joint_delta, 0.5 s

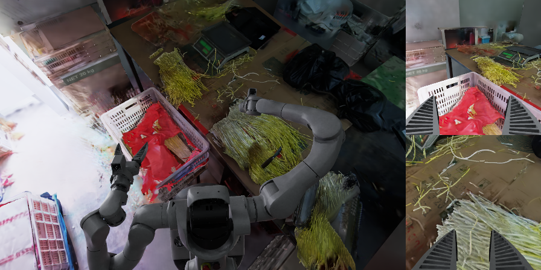R joints 87 -47 -152 -113 155 -7 -45, 626 -281 105, 54 -12 -83, -21 -98 0, 58. L joints 87 25 -103 -168 -145 72 44, 332 326 284, 93 -2 -37, -2 -100 1, 119. Camera -95 23 1179, 46 -2 -89, -6 -100 -1

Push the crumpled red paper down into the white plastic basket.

R514498505501508485497503
